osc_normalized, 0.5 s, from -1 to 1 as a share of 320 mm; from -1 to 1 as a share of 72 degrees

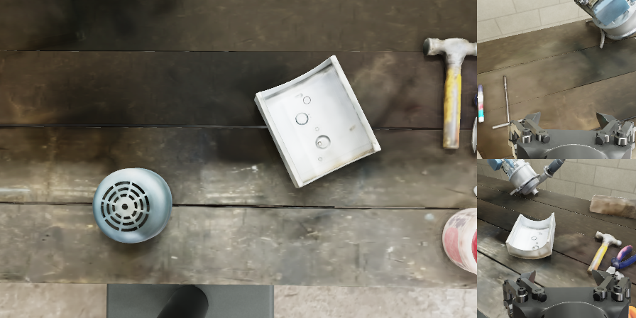R 296 -564 229, 68 40 -62, 51 -86 0, 89. L 524 318 237, 51 -17 -84, -30 -95 1, 89. Camera 415 -213 804, 4 4 -100, 0 -100 -4

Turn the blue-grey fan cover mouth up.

[0.032, 0.359, -0.098, -0.138, 0.034, 0.163, -0.89, -0.128, -0.140, -0.114, -0.011, 0.038, -0.283, -0.89]
